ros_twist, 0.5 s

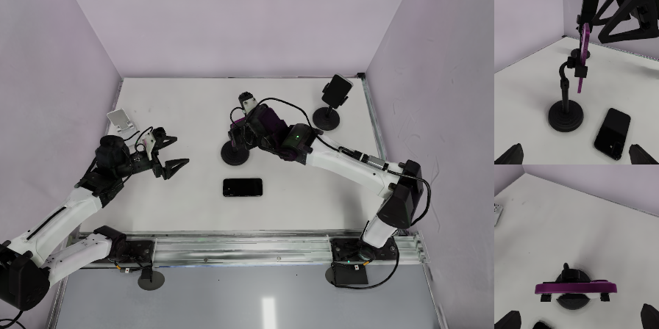R 322 -22 269, 70 39 -60, 47 -88 -2, 95. L 258 186 239, 48 -84 -28, -87 -50 1, 86. Camera -150 -24 948, 45 1 -89, -1 -100 -1

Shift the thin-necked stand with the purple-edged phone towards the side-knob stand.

right_twist: {linear: {x: 0.037, y: 0.021, z: -0.032}, angular: {x: 0.01, y: 0.00, z: -0.01}}
right_gripper: {position: 0.095}
left_twist: {linear: {x: 0.000, y: 0.000, z: -0.003}, angular: {x: 0.01, y: 0.00, z: 0.01}}
left_gripper: {position: 0.086}
